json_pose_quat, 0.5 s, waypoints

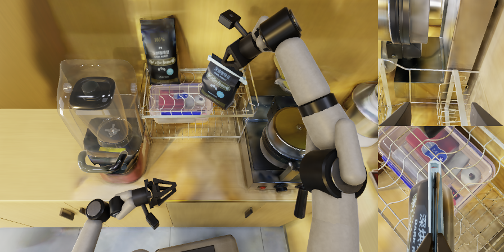R 607 -137 462, 43 41 -80, 61 -79 -8, 3. L 355 74 161, 13 -99 -9, -9 8 -99, 39. Base. Camera 115 68 916, 53 -10 -84, -18 -98 1
{"right": {"position": [0.607, -0.137, 0.462], "rotation": [0.138, -0.903, -0.293, -0.281], "gripper": 0.003}, "left": {"position": [0.355, 0.074, 0.161], "rotation": [0.015, -0.077, 0.733, -0.675], "gripper": 0.039}, "base": [0.000, 0.000, 0.000]}

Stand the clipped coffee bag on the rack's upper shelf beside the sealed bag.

{"right": {"position": [0.633, -0.140, 0.453], "rotation": [0.139, -0.902, -0.294, -0.283], "gripper": 0.000}, "left": {"rotation": [0.015, -0.076, 0.733, -0.675], "gripper": 0.040}}
